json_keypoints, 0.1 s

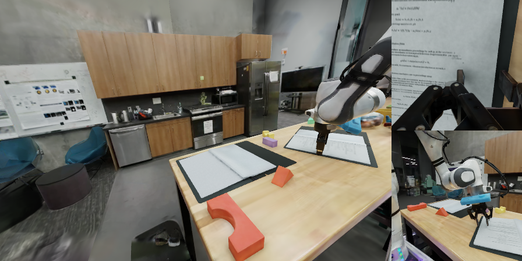R 323 -324 20, 4 -22 -97, -17 96 -23, 45. Camera 152 499 369, 81 -51 -30, -56 -82 -10
{"arm": {"points": [318.1, -297.1, 137.3, 328.9, -355.0, 27.8, 318.0, -292.6, 13.1]}}

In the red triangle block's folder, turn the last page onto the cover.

{"arm": {"points": [317.8, -298.7, 135.3, 327.8, -356.7, 25.7, 317.0, -294.3, 11.0]}}
